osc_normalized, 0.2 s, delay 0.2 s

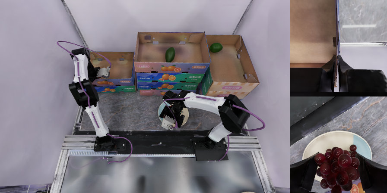R 156 -84 58, -26 25 -93, 51 86 10, 84. L 407 437 160, 1 -7 -100, -100 5 -1, 3. Camera -180 47 955, 49 3 -87, -1 -100 -5

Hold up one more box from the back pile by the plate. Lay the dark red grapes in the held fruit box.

[0.000, 0.000, 0.000, 0.000, 0.000, 0.000, 0.24, 0.000, 0.000, 0.000, -0.008, -0.003, -0.001, 1.00]
